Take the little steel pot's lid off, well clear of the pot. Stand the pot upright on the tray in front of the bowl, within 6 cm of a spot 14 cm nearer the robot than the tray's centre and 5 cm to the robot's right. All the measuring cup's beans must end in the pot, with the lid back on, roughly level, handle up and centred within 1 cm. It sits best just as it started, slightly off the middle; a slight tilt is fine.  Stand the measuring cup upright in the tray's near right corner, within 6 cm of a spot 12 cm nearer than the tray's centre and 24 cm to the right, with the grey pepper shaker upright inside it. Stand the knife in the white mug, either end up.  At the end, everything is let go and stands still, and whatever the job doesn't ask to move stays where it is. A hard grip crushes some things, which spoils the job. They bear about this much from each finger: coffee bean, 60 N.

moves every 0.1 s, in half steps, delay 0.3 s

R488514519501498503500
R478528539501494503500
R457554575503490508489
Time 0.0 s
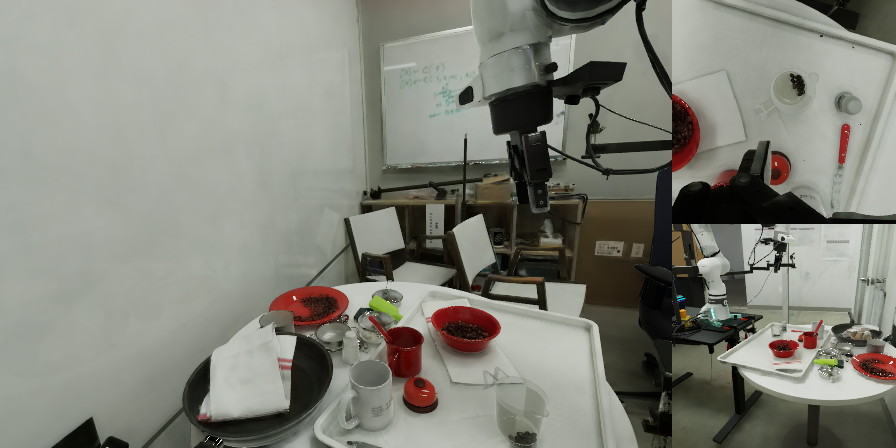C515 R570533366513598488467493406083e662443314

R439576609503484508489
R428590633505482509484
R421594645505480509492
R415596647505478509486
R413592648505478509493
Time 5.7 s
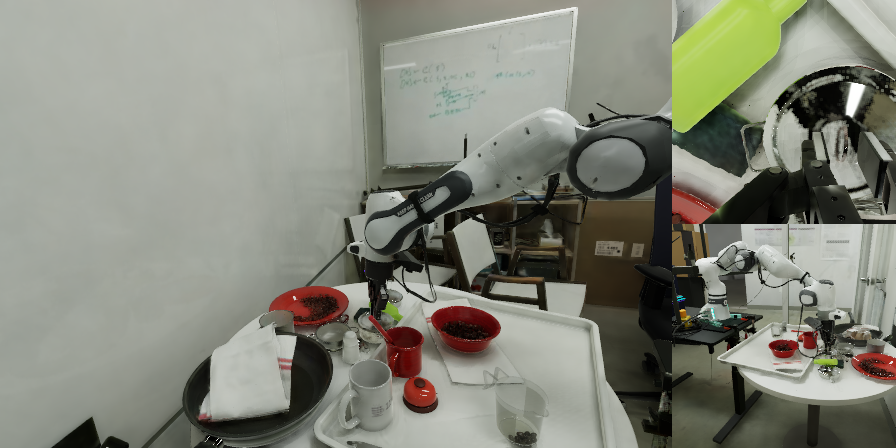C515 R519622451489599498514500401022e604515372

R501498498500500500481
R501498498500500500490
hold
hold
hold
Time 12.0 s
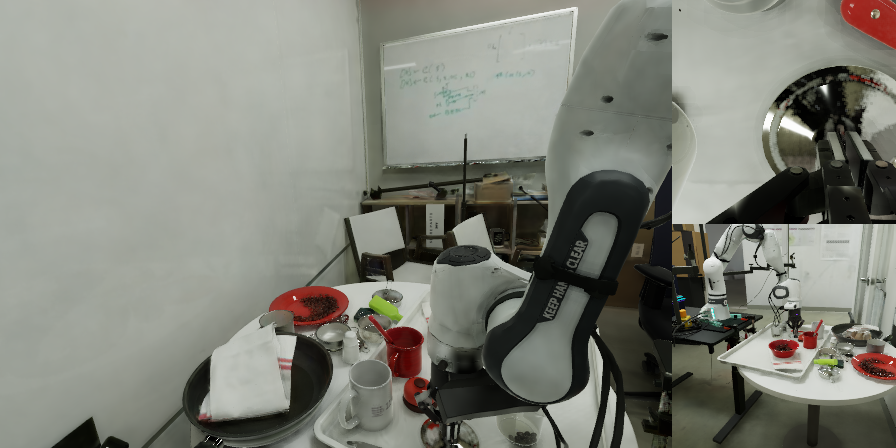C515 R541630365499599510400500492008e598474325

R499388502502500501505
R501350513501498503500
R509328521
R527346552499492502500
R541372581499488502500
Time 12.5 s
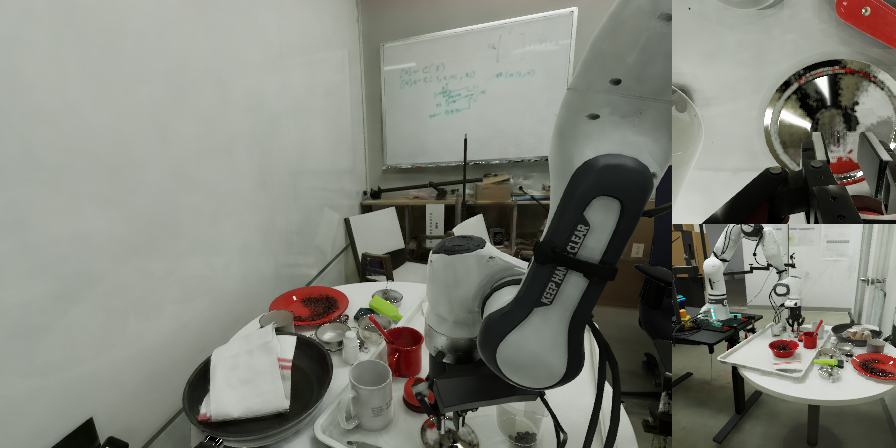C515 R540624366500600510400501492021e601471325

R553414620498482499500
R557446650498476499500
R549468668498474499500
R532478674498474499500
R503486669496474499500
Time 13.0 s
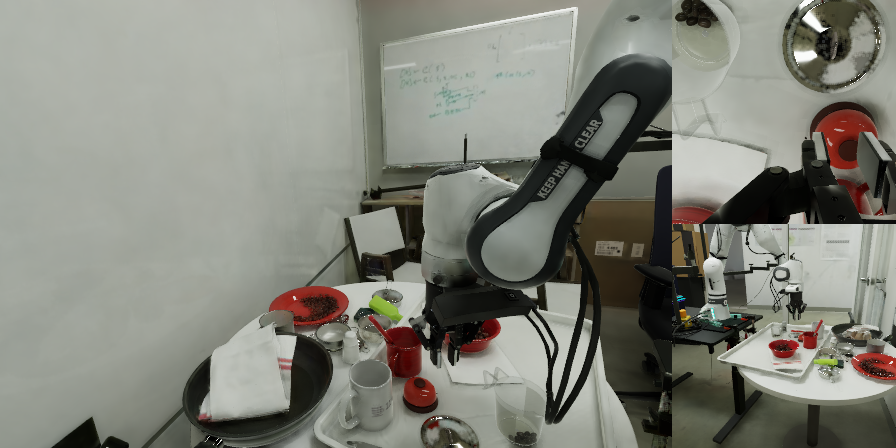C515 R543601379499600507401500486021e614459327

R479496666496474499500
R453508666496474499500
R434520670496472499500
R417530671496472499500
R404536675498472499500
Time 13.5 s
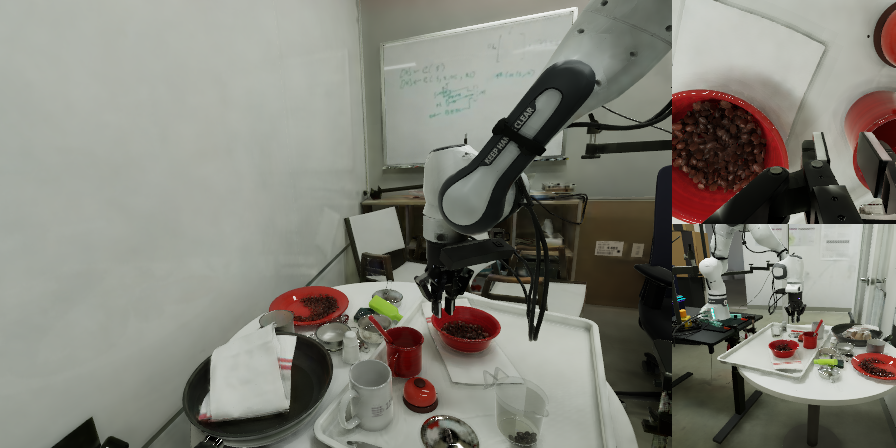C515 R550596410499600504405500469021e616462340

R399554666498476499500
R399568660499478497500
R411590632501484498500
R420602614504488500500
R432588585506494502500
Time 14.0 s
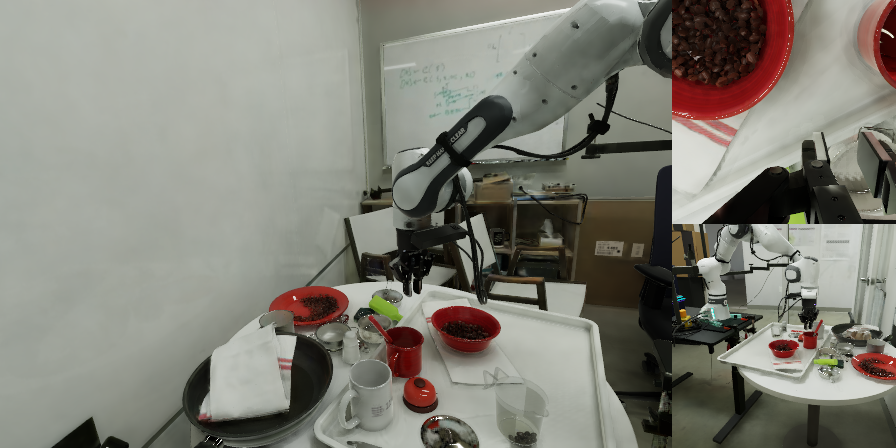C515 R540598438500600499412499453021e608479356

R448572559506496502500
R463544539506498502500
R473518530
R480502522
R484496517
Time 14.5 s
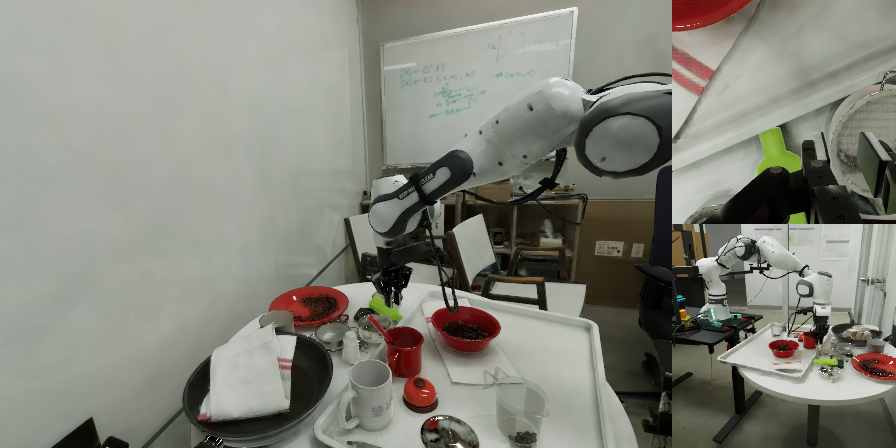C515 R531614452501600498415499448021e602504368

R488496514
R490500513
R493504512
R496506509
R500504506
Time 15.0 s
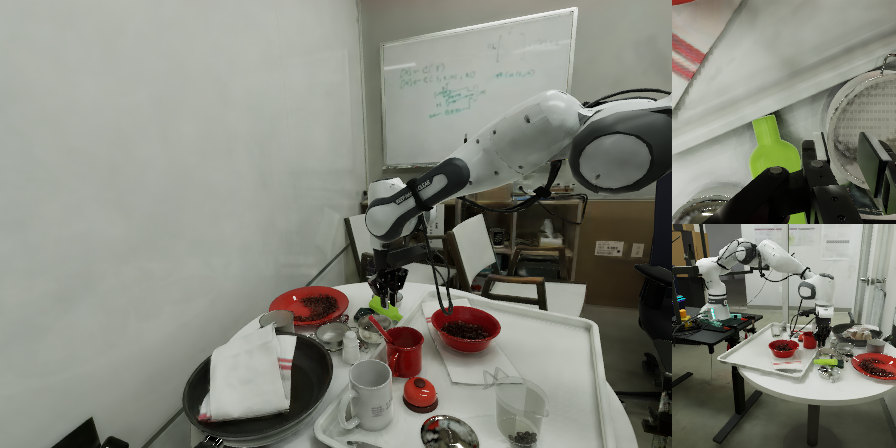C515 R528615454500600498415499447021e602509369

hold
hold
hold
hold
hold
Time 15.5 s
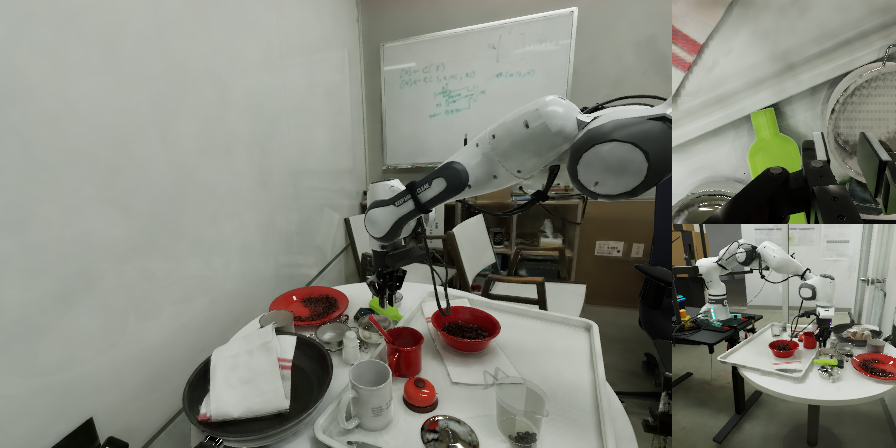C515 R528616455499600499415499447021e602511370

hold
hold
hold
hold
hold
hold
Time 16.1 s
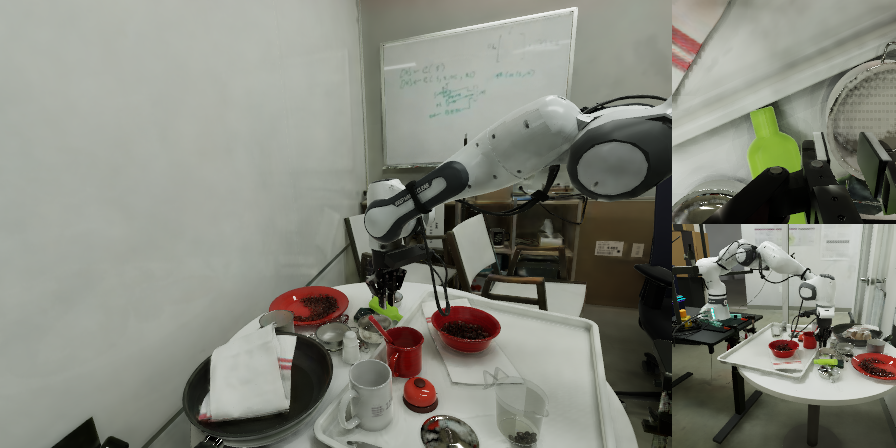C515 R528616455499600499415499448021e602511370

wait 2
R501518498
R499536497
R498562499
R495582502
R491578507
R487566510
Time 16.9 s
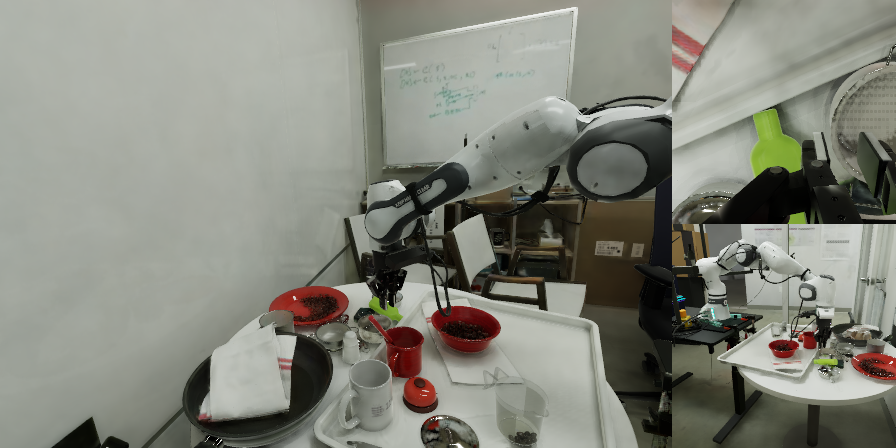C515 R528617455500600499415500448021e602512370

R484542513
R485522516
R485508516
R488504514
R490504513
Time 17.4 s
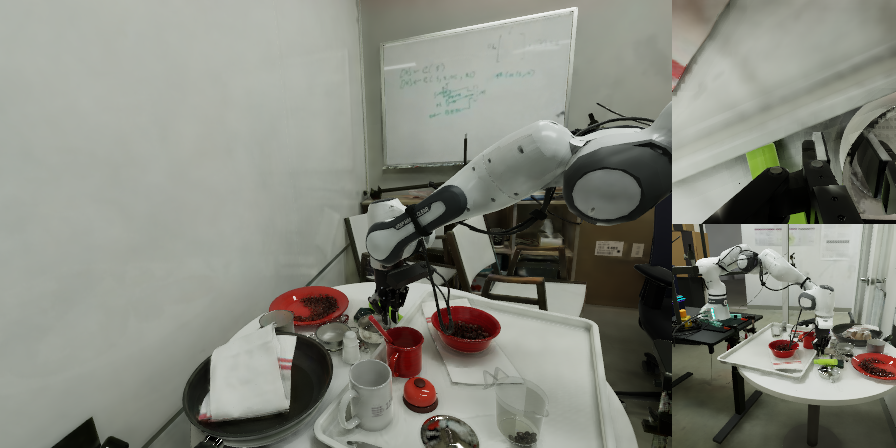C515 R529629453502600499415501447021e601520370

R491506512
R493508508
R494508504
R493506501
R494502500
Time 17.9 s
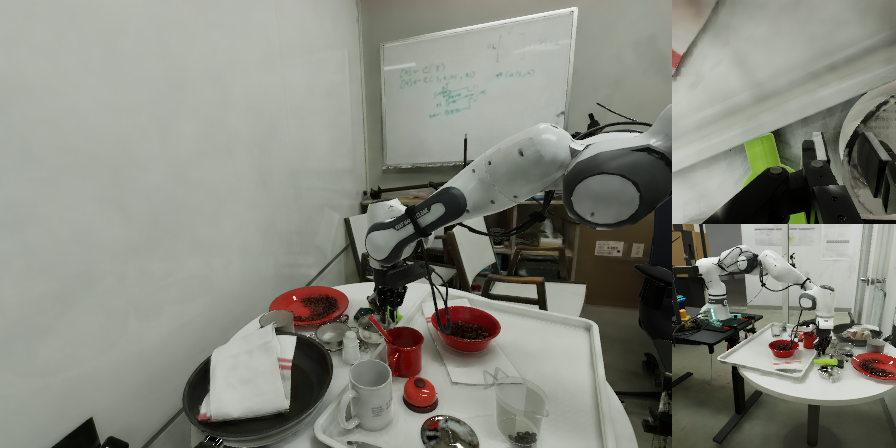C515 R528628455501600500415501448021e601521371

R496500499
hold
hold
hold
hold
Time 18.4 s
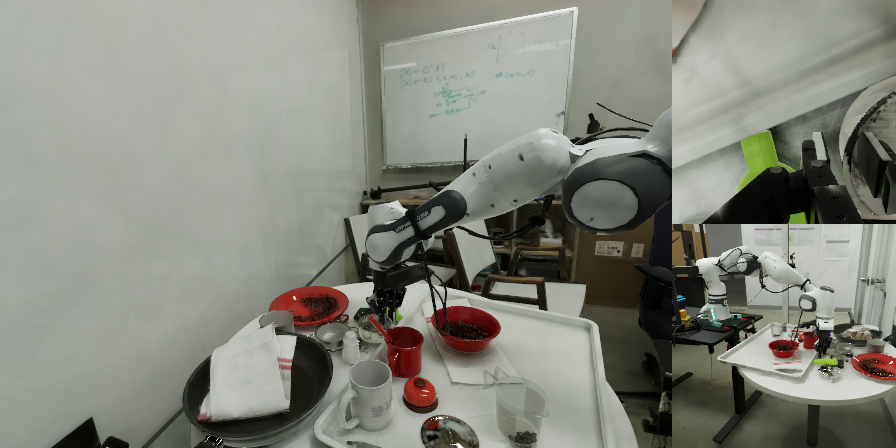C515 R528630456500600500415500448021e602523371

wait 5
R501498498500500500478
R501498498500500500478
R501498498500500500482
R501498496498500499491
R501498496498500499492
R501498496498500499492
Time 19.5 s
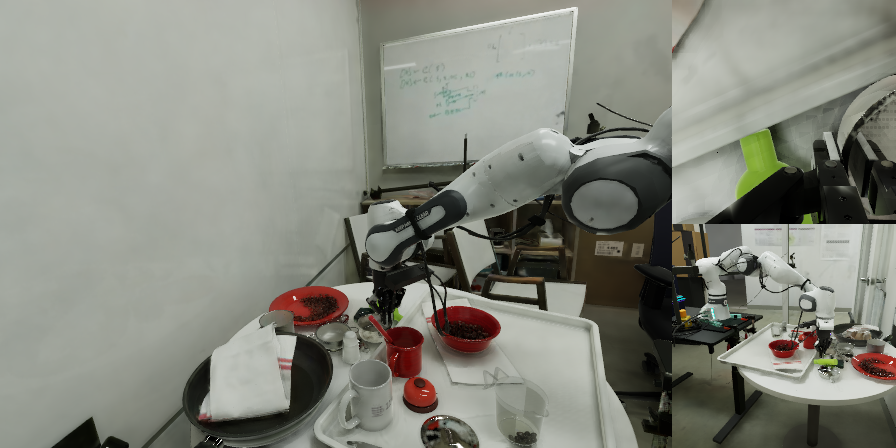C515 R527629456500600500415500448008e602523371

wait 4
R503484497
R503470499
R505424498
R509382495
R526360483499502497492
R543354468
R576380444500504496492
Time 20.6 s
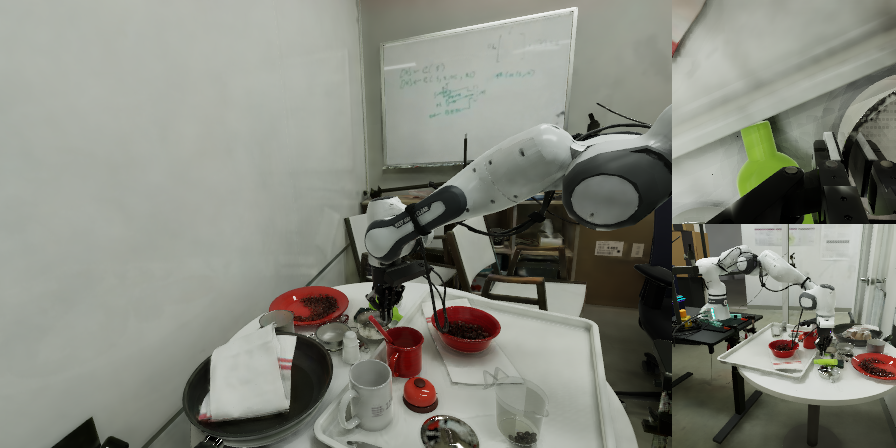C515 R527625456499600500415499448008e602519371

R604406428499504493492
R637442410500506494492
R659468398501508496492
R678486384501508496492
R695502369500510496492
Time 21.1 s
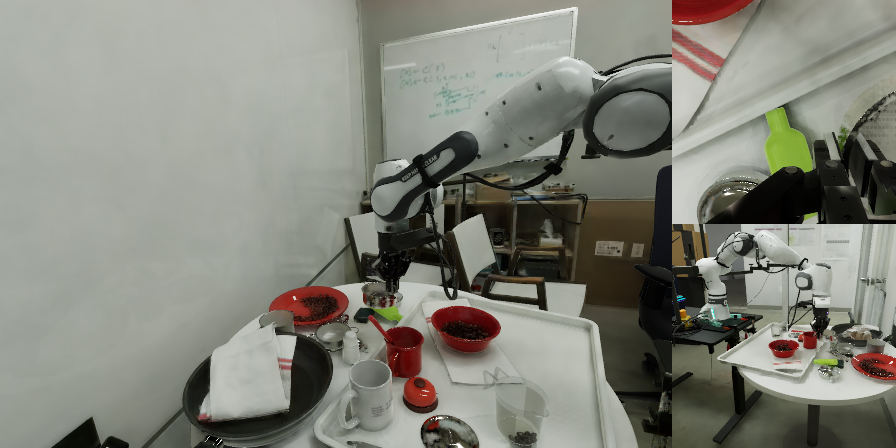C515 R533603452498600499413498451008e605495366

R705512358498510495492
R705512358498510495492
R693500368501508498492
R679486380504508501492
R669476389506508502492
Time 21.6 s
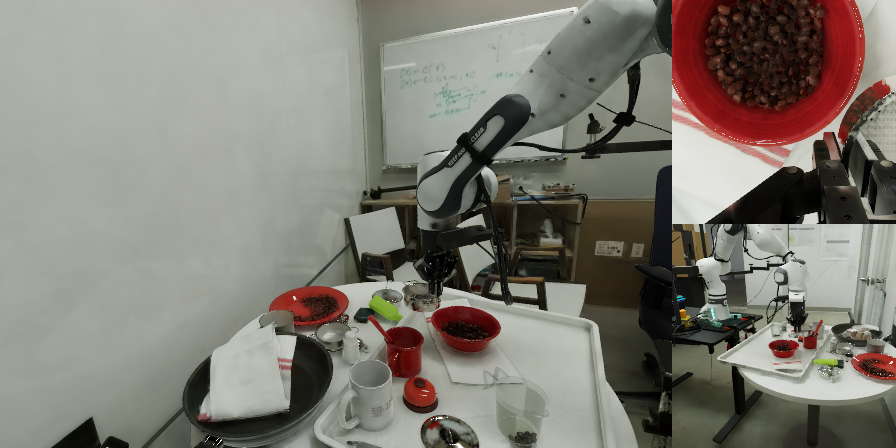C515 R560601435500600499409499459008e616471355

R663474393507508503492
R657476397507508505492
R651478401507508505492
R626492417507508505492
R602504433507508505492
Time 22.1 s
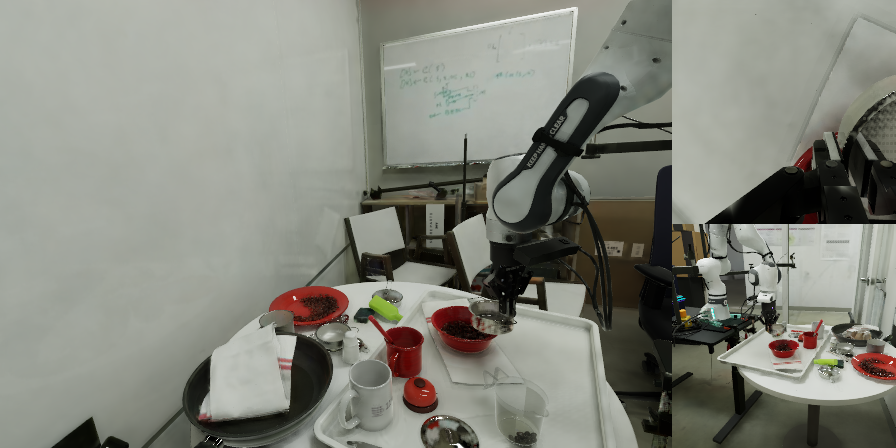C515 R593603414502600497406501467008e631456345

R562528462507506505492
R535548488507502505492
R513566510507500505492
R504582523506498502492
R503592531
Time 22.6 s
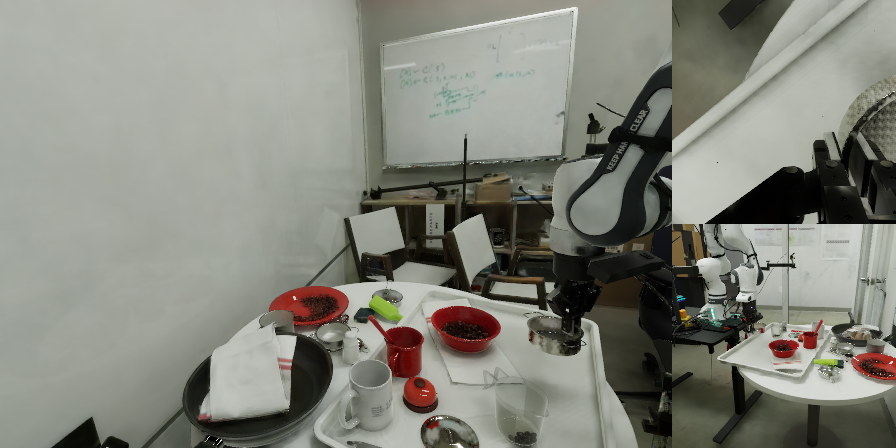C515 R614606397501600497404501472008e641450339

R500596537505498498492
R498586542
R496574543
R493558545
R494546543
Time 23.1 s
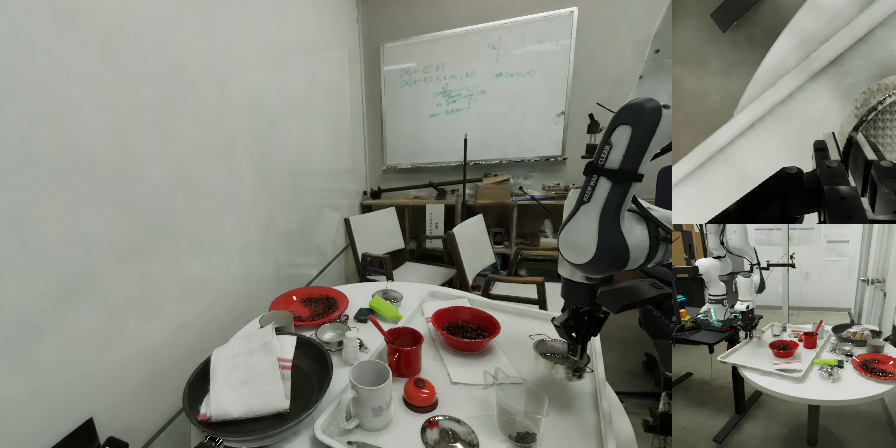C515 R616619395500600498404499473008e634455347

R493530540
R494518536
R495510535
R496506533
R498506532
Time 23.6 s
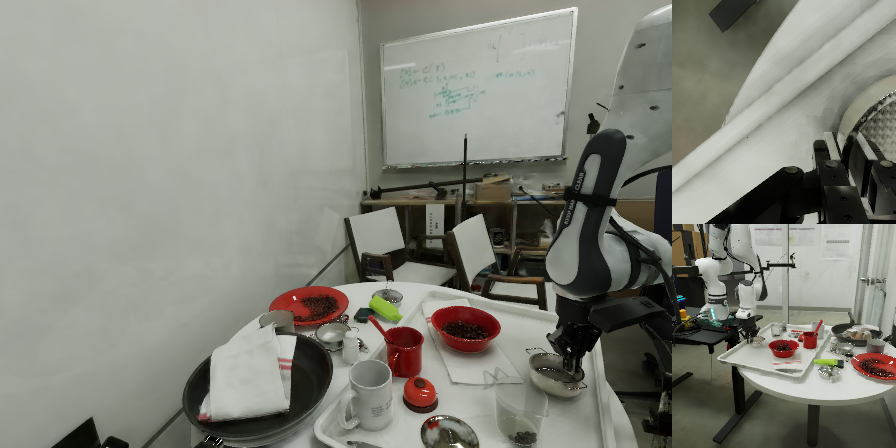C515 R615627396501600498404500473008e629462356

R499506530
R499506525
R500506517
R501506509
R499504502
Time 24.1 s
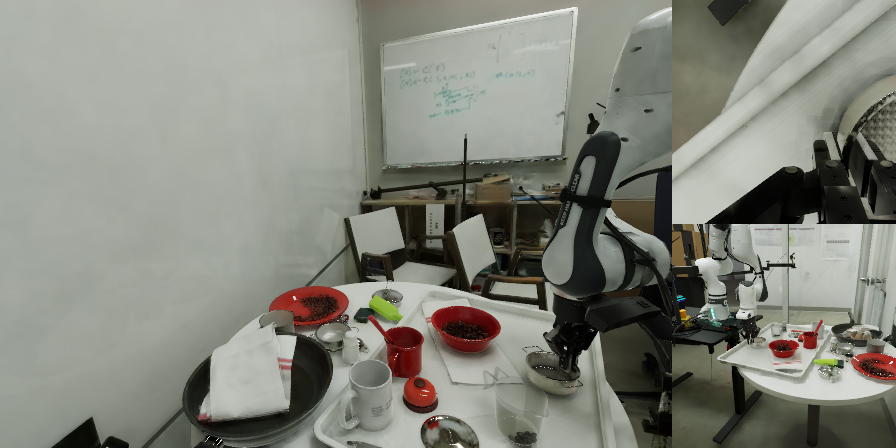C515 R615628399500600499404500472008e629463357

hold
hold
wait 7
R501502498498500499519
R501502498498500499519
R501502498498500499518
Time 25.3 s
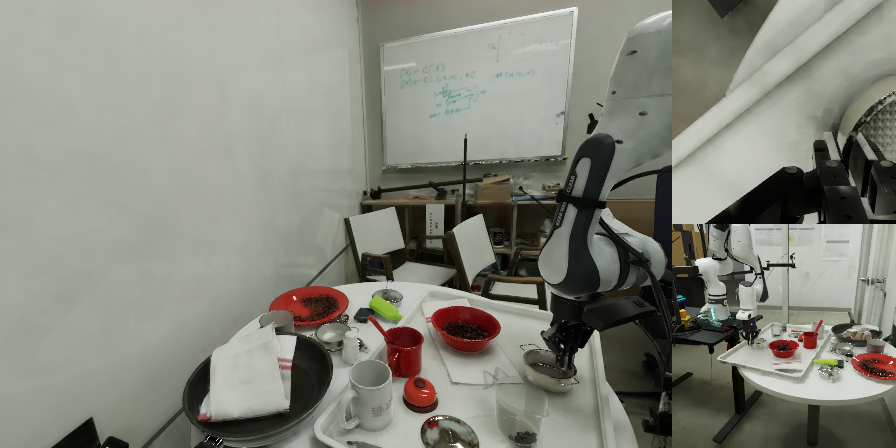C515 R615628401500600500404500472008e629464358

R500498500500500500509
R497492503
R497490503
R497490503
R498490499
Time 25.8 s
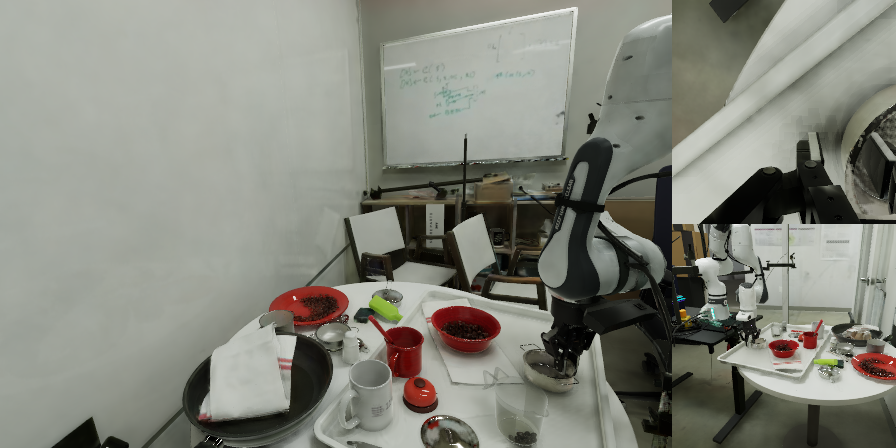C515 R615630400500600499404500472027e628465359

R500490500
R501492498
R501492498
R501480496
R501468496
R504434495
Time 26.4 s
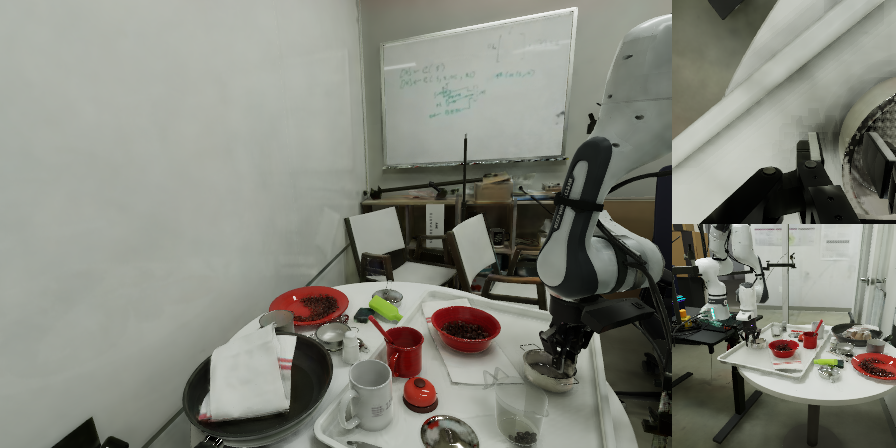C515 R615629401500600500404500472027e628464358

R504402491
R489386485490502498500
R474380474484502498500
R437406464466504493505
R410436460453506488505
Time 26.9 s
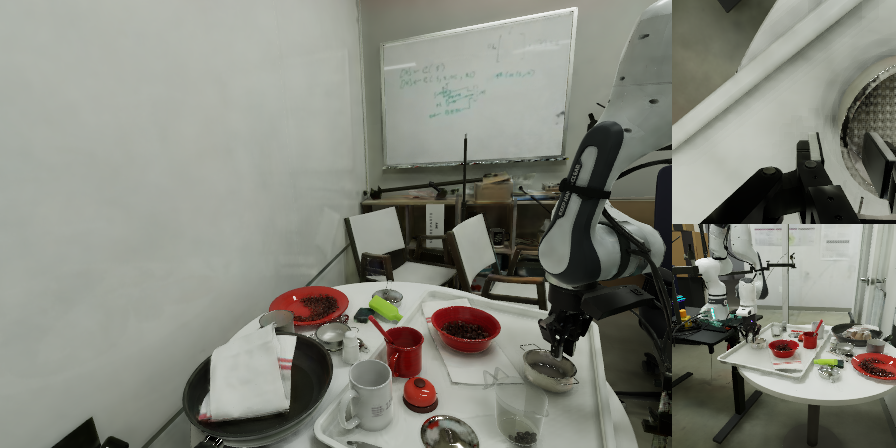C515 R615621403501600501404501471027e630460352

R383470468441506481507
R367496481432506475500
R356518490428506471507
R348538493426506468505
R353552497428504469507
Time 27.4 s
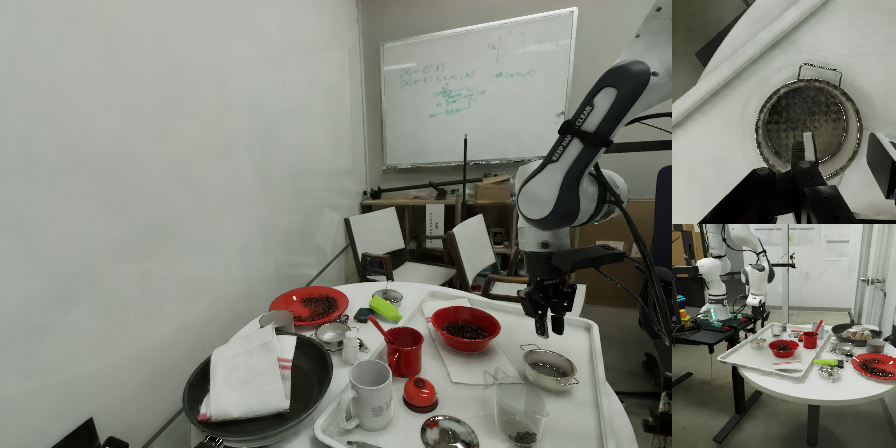C515 R599604395503597475404496471034e633454343

R360558500430504470500
R392556506445504476500
R419550513458504481500
R455538516474506485500
R476526516485506490500
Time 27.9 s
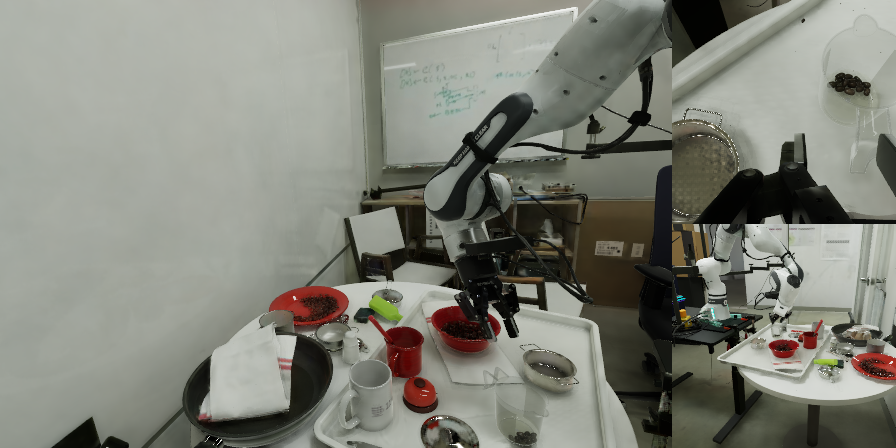C515 R573602388515576436404497474044e615472356

R488516514492506493500
R494510510494506493500
R495510507497506492500
R497514503497506492500
R499516502496504494500
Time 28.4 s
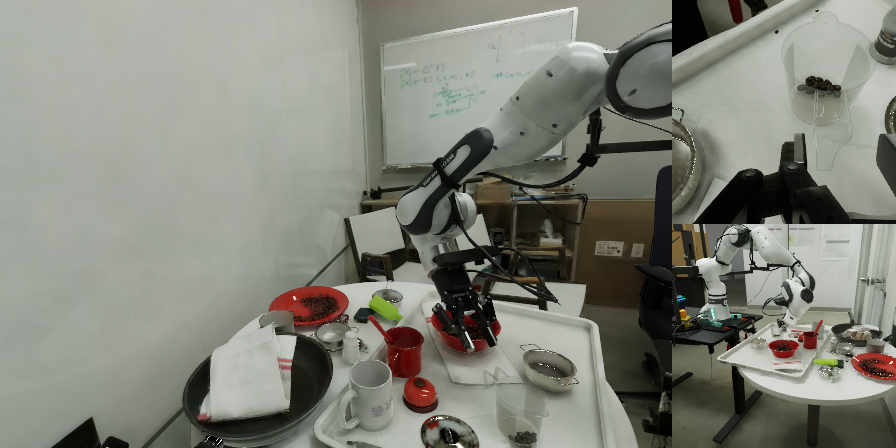C515 R565606390518566427404498474044e608487364

R501514503
R501510503
hold
hold
R498494499
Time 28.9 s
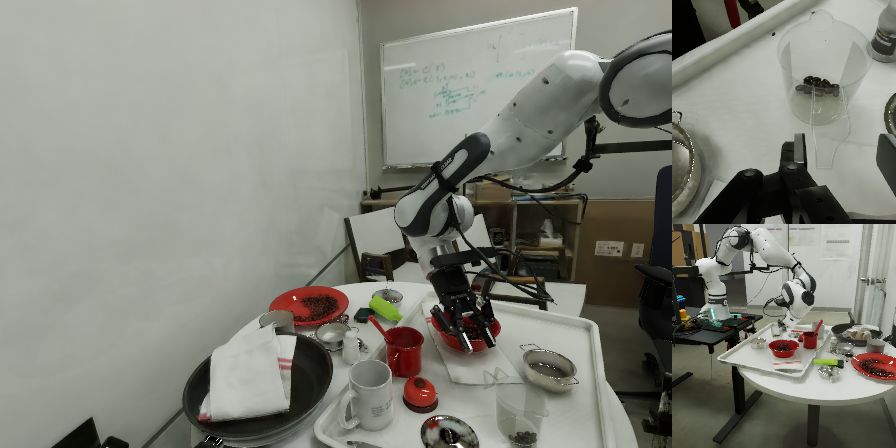C515 R565608390518564425403500476044e608490366

R501494498
R501496498
R503496497
R503496497
R503496497
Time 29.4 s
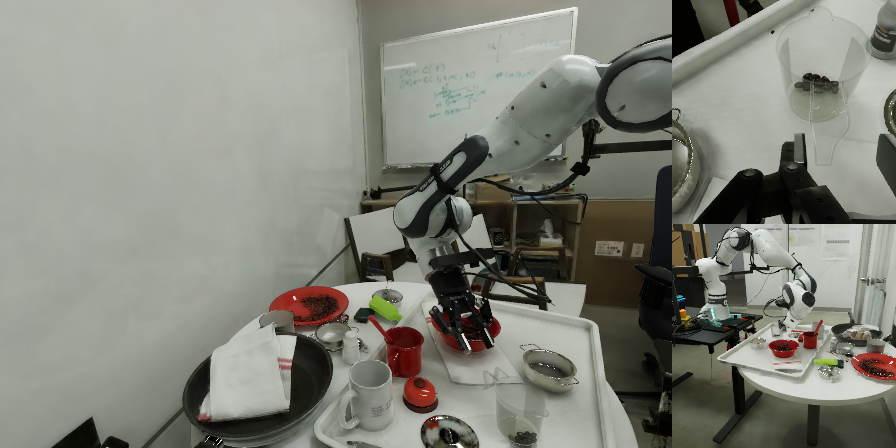C515 R564608391518564425403500476044e608491367

R503496497
R503496497
R508508486
R511518472
R517532457
R519544447
R516542450
R513534458
R508520475504500506500
R503508488504500506500
R501502496504500506500
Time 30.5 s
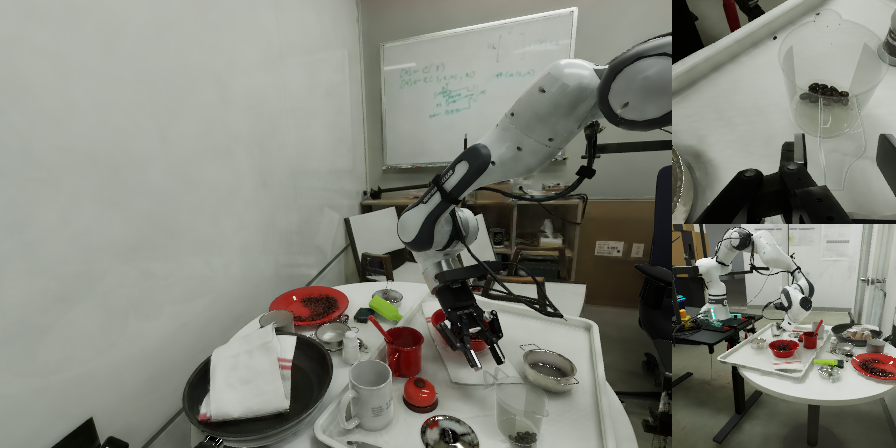C515 R567614384520562424403502476044e607490366

R500500500504500506500
R500502500504500506500
R500504500504500506500
R501504498502500505500
R501504498
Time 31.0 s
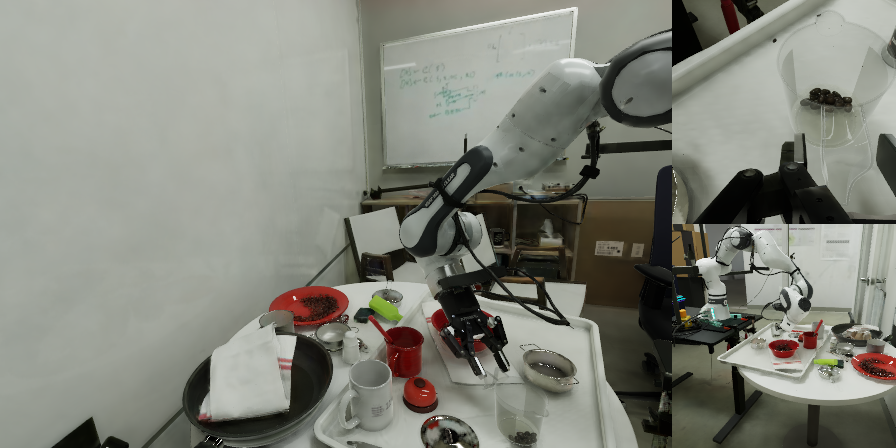C515 R568615381520563425403502477044e607489365

hold
hold
hold
hold
hold
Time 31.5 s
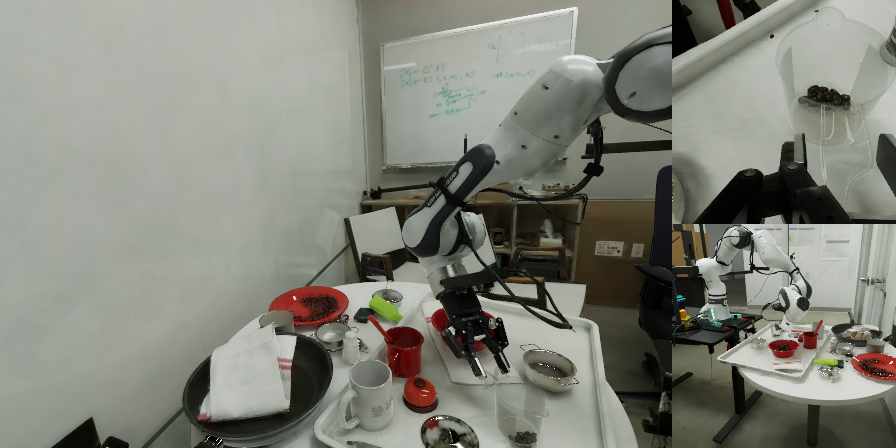C515 R568616381518564425403500477044e607488364

R501500503500500500460
R501500503500500500460
R502500501500500500460
R500500500500500500469
R500500500500498500472
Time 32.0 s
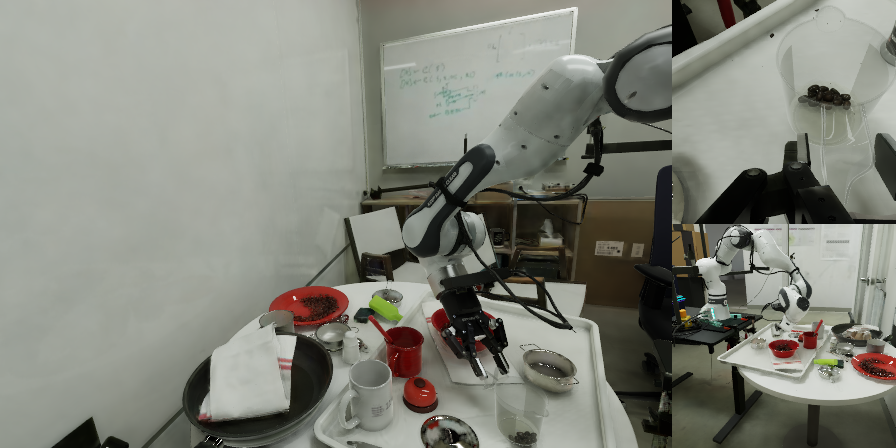C515 R568616381518564425403500477036e607488364

R500500500500498500472
R500500500500500500472
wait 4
R500480500
R500460500
R504424501
R511394500501502498490
R540392514509516495490
R569404527517530490490
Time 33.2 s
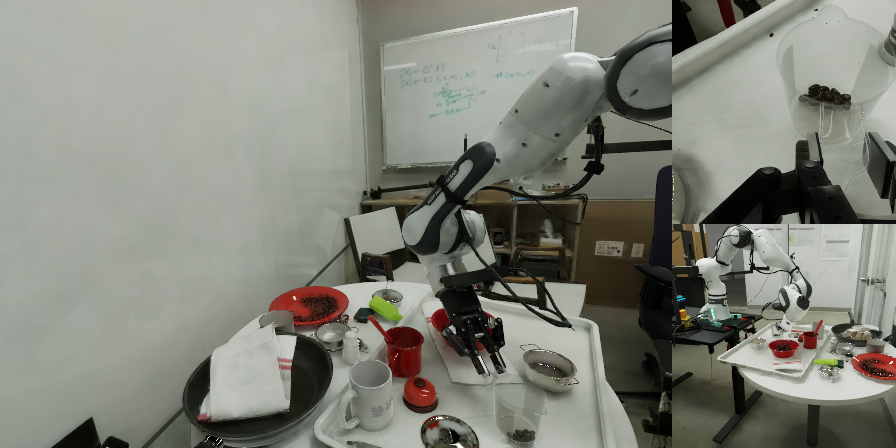C515 R567614382517565426403499477028e608486363

R603430543526548484490
R624452552532560485490
R634464553536568484490
R633468551536572486490
R629466549538574487490
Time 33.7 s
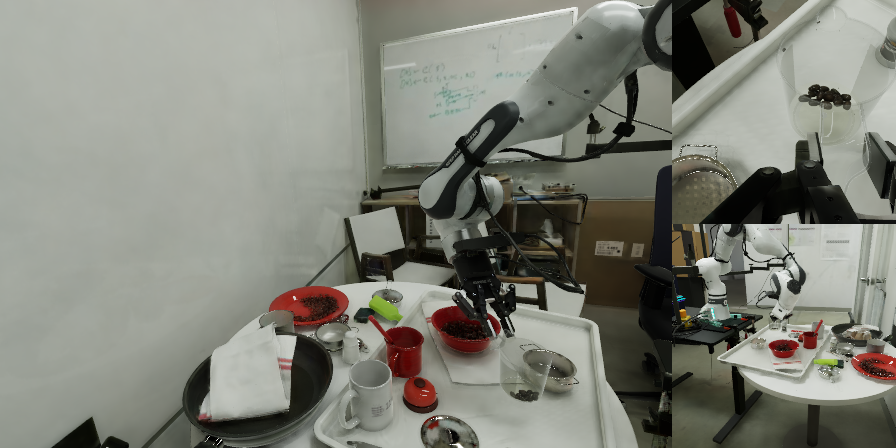C515 R576599390509571431401504491028e616473358

R624466550538574487490
R621464553538574487490
R618462554538572487490
R614464554537568489490
R612464553535564488490
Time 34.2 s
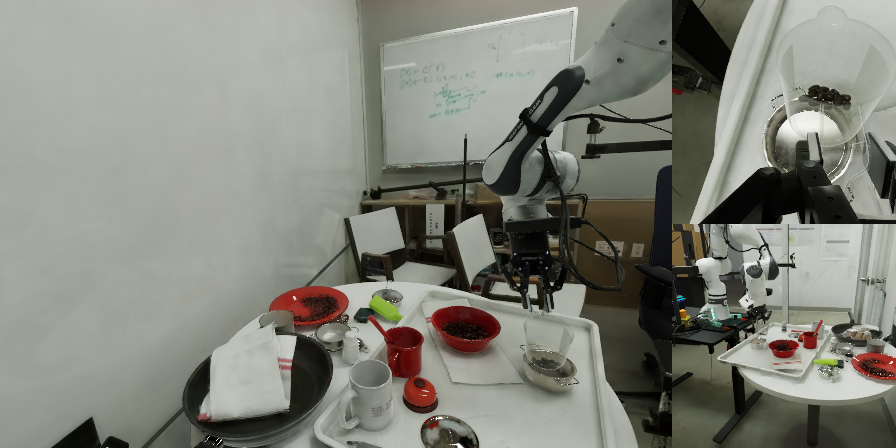C515 R602595404490587452407509535028e633458351

R586470539528550490490
R562474527520538493490
R531480514510524496490
R513486510506514496490
R505490509504506495490
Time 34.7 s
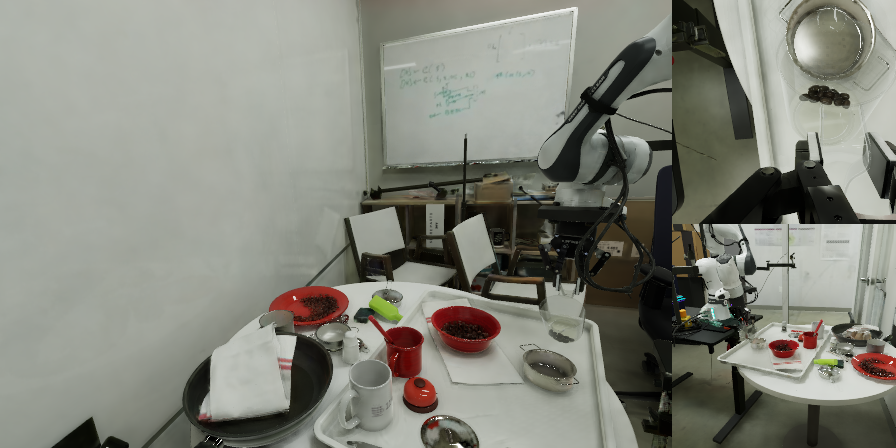C515 R624591415482596478428502570028e647450343

R503492508502504494490
R503492508
R501490507
R499490508
R498492506
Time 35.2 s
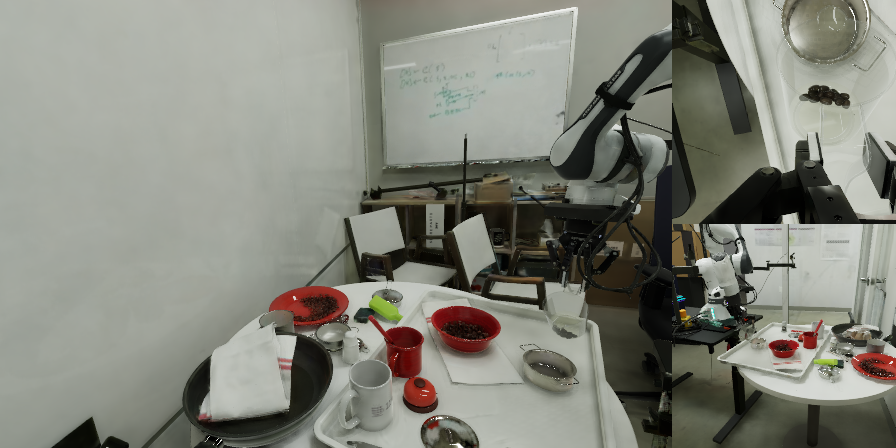C515 R626590416481597482433500574028e650448340

R499496504
R500498504
hold
hold
hold
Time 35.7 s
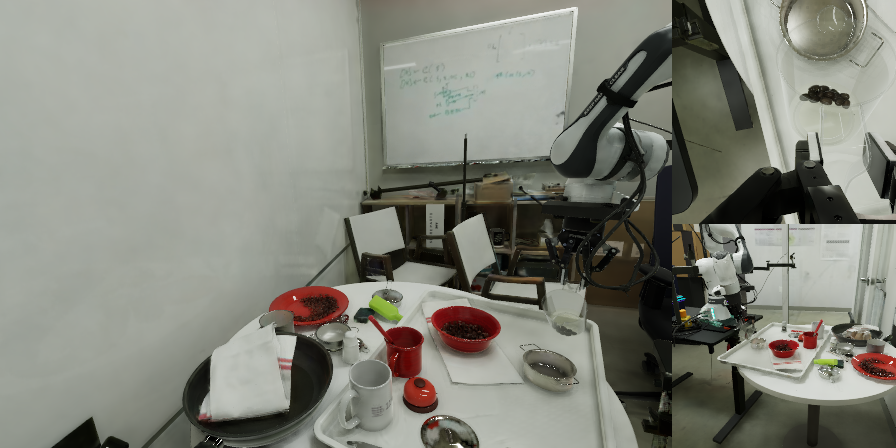C515 R626589416482597483434501575028e651448339

hold
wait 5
R496504494506502491490
R490506487512506481490
R478510474524510467490
R467510459529514460490
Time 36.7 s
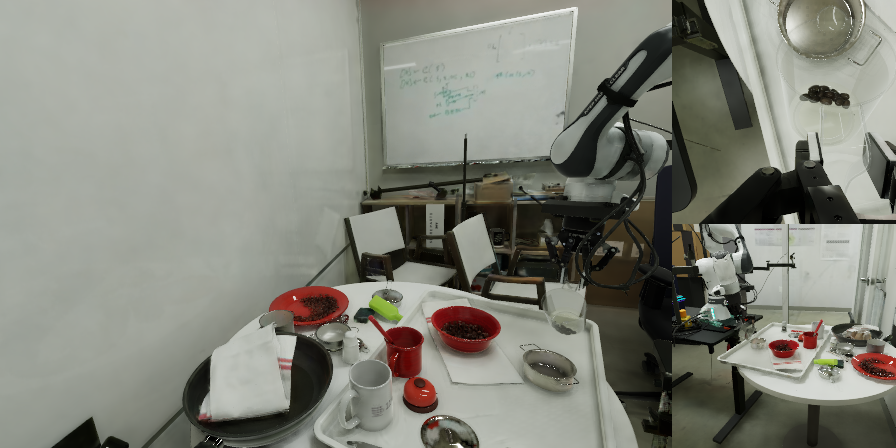C515 R626589417483597484434501575028e651448339

R462506455527512470490
R461502452526512472490
R474500462521510480490
R472500461526512472490
R468502455532514463490
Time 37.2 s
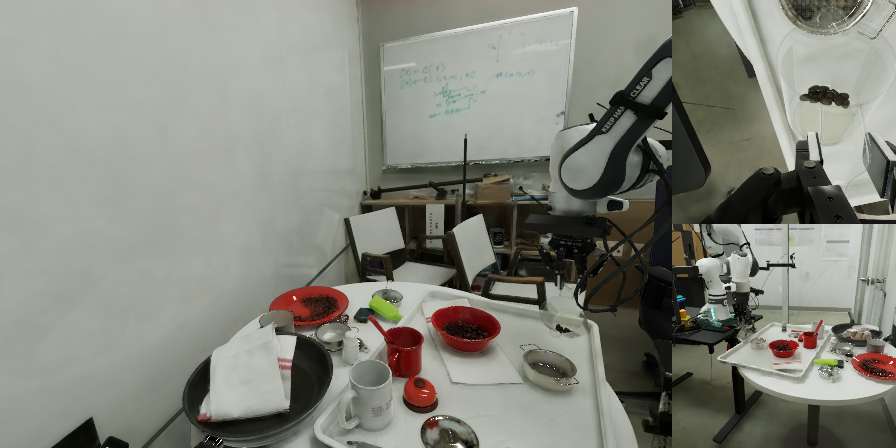C515 R624591415506600497439506579028e650447336

R461506448537516455490
R454510443538516448490
R452512448539512447490
R450516463537508446490
R448520473532504446490
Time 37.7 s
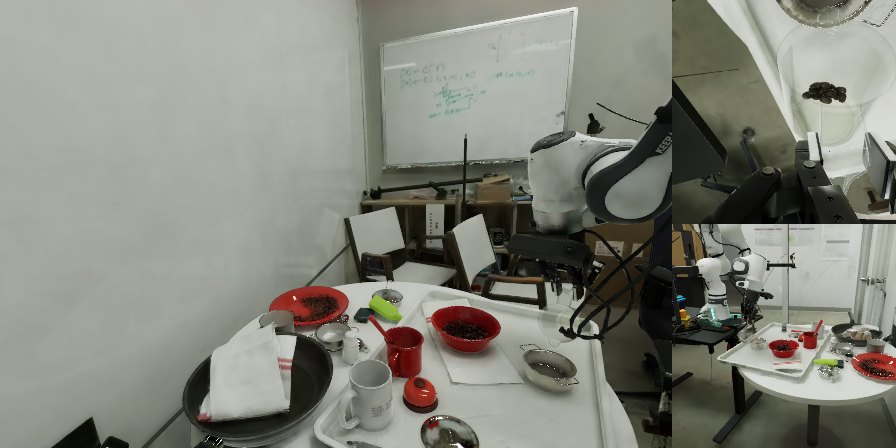C515 R619591409531594515446504584028e648447334

R451524483529502449490
R452526485526500450490
R458526487523500453490
R461524489522500457490
R462522487521500459490
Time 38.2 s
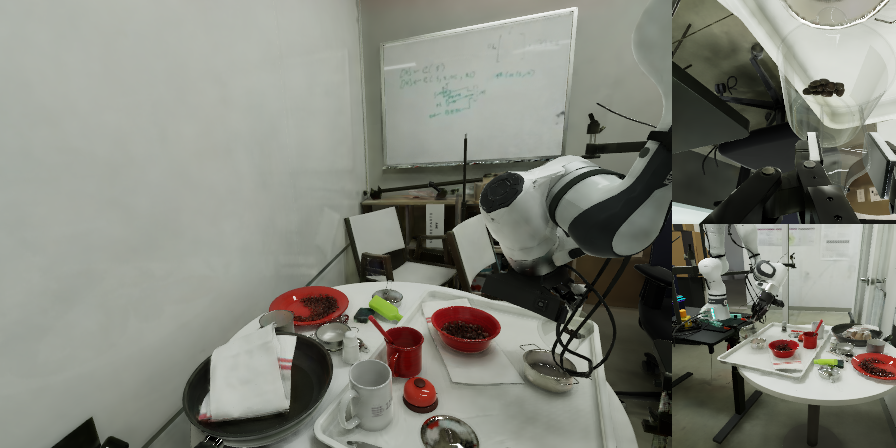C515 R610592400559574532451501587028e632451333

R463520485518500460490
R464518481517502462490
R467518480514502465490e397580466
R477516482509504473490e423562467
R488514487505504483490
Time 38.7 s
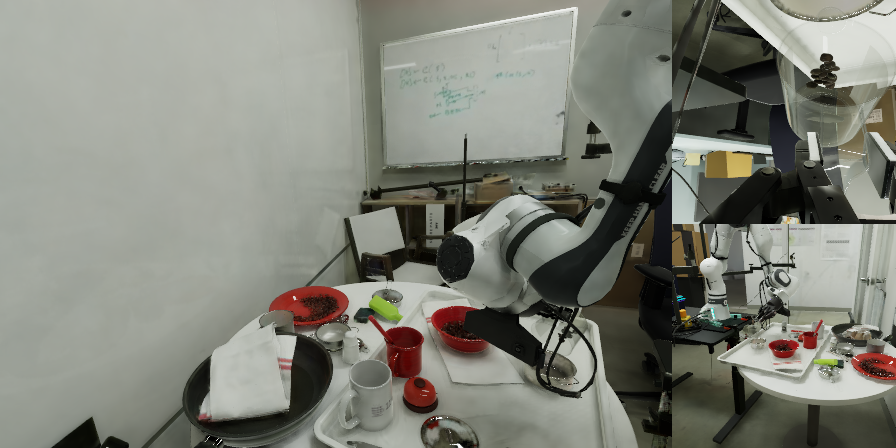C515 R603594398574551543451500587028e614461333

R497508492502504490490
R504504495498504495490
R507500494497506497490
R507500492497506497490
R504502491495502496490
